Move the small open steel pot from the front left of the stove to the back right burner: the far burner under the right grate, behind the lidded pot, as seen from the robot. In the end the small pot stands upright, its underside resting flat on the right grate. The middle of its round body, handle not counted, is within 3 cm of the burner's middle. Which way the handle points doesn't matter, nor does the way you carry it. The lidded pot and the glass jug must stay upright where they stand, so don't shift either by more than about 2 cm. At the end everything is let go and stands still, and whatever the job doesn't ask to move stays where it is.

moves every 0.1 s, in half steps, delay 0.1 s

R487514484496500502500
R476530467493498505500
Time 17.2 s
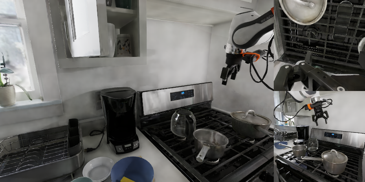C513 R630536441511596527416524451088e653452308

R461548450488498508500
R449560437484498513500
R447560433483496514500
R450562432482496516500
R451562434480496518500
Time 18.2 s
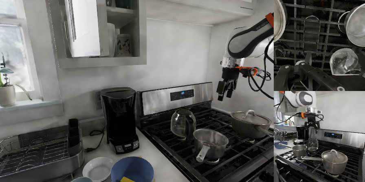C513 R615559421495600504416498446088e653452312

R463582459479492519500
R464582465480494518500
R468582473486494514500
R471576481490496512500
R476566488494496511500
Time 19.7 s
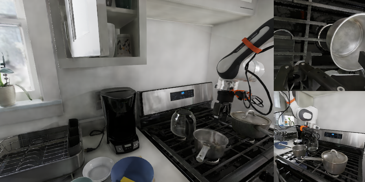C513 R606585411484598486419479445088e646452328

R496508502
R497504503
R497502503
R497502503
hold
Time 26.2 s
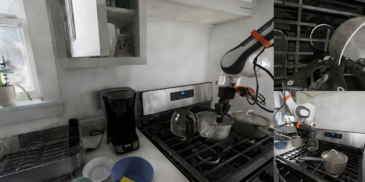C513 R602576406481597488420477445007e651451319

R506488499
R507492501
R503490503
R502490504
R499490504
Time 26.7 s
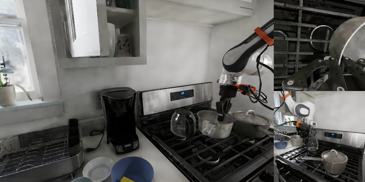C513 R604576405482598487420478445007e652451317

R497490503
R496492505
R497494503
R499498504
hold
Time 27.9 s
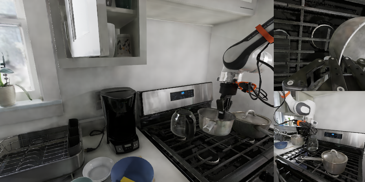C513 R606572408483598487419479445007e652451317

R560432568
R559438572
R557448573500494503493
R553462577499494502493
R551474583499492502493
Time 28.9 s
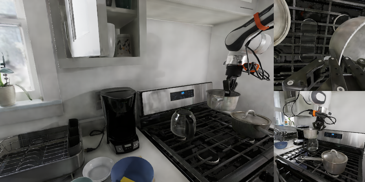C513 R627553434483598489418480446007e650452327

R538506604497494503493
R537510606497494503493
R537514606497494503493
R536520607499494504493
R536522607499494504493
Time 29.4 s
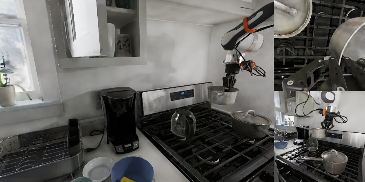C513 R636552450484598489418480446007e645455342

R537530606499494504493
R539534607499494504493
R537538606497494503493
R537546606497494503493
R537552606499494504493
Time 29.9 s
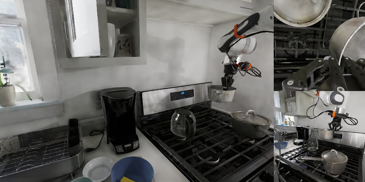C513 R644555465483598488418480446007e642462357

R536556605499494504493
R537564600500494503493
R535570596500492503493
R532574594500492503493
R528580588499492504493
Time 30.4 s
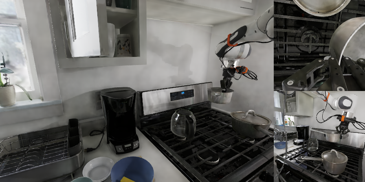C513 R652562479484598488418480447007e641471372

R526586584499494504493
R526592581501494506493
R524598572502494504493
R522604565502492504493
R518606559502492504493
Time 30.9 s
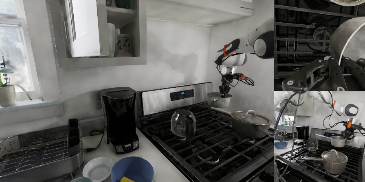C513 R660577491484598487418479447007e645486385

R514610553502492504493
R510606547503494505493
R507600539503494505493
R502580535505494504493
R499570530506494505493
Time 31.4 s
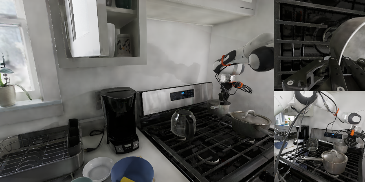C513 R663592496484598485418478447007e647498392

R496560527506494505493
R494556523506494505493
R495552519506494505493
R495552519506494505493
R494546516506494505493
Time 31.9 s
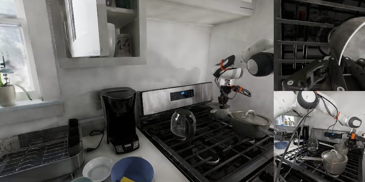C513 R664597497484598485418478447007e648502394

R494546516506494505493
R493546515506496505493
R493546515506496505493
R491542514506496505493
R491538514505494504493
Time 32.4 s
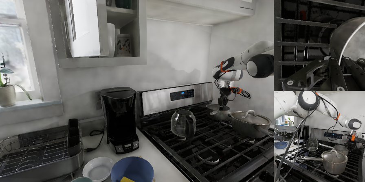C513 R664600498484598486418479447007e649504394

R491532514505494504493
R493530512505494504493
R493528512503494505493
R492528509503496505493
R494526508503496505493
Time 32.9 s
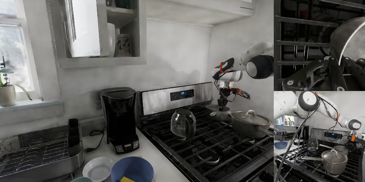C513 R664602498483598486419478445007e649505395

R496520507
R498510506
hold
hold
hold
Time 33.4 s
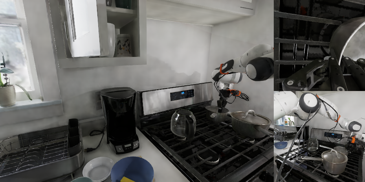C513 R663604500482597487420478444007e649507396

hold
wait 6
R500502497500500500540
R500502497500500500540
R500502497500500500540
R503502497500500497540
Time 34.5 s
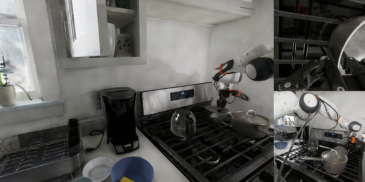C513 R663604500481597487420477444028e649507396

R508484499500500497540
R510468500500500497540
R515432504500500497540
R520400504498500499531
R521364499497500497522
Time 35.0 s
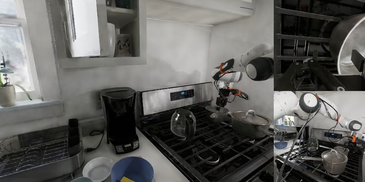C513 R663599502481598489421478443075e650506395

R523344498495502496512
R521352494495502496500
R515370491494504495500
R512420489494504492500
R509462489494504492500
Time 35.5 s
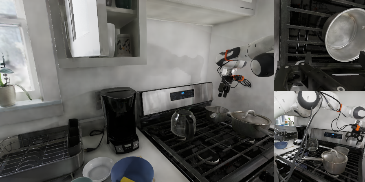C513 R666573503479597490421477442088e653503394

R506492489494504492500
R505502488492504494500
R506502487492504494500
R506502487492504494500
R505502494494502495500
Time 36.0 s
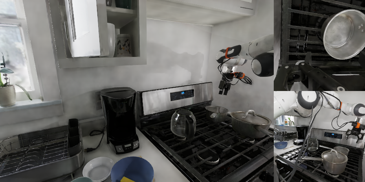C513 R666572502480597489421477443088e654503394

hold
Re500504503
Re500500500
Re498494499
Re497490497
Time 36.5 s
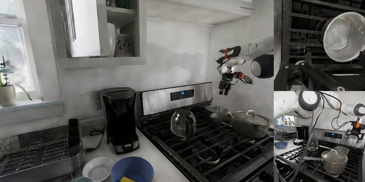C513 R666573502482598487420478444088e654505394

Re495488496
Re494486495
Re494484495
Re494484495
Re494484495
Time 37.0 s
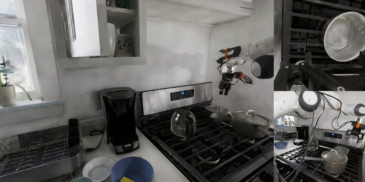C513 R666573502482597487420478444088e655505394

Re494484495
Re494484495
Re494484495
Re494484495
Re494484495
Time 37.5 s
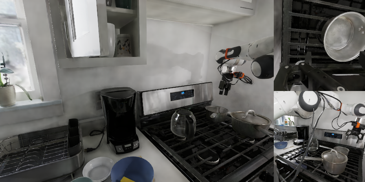C513 R666573502482597487420478444088e655505394

Re494484495
Re494484495
Re494484495
Re494484495
Re494484495
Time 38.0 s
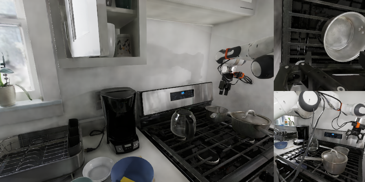C513 R666573502482597486420478444088e655505394

Re494484495
Re494484495
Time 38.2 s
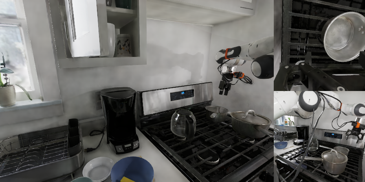C513 R666573502482597486420478444088e655505394

done
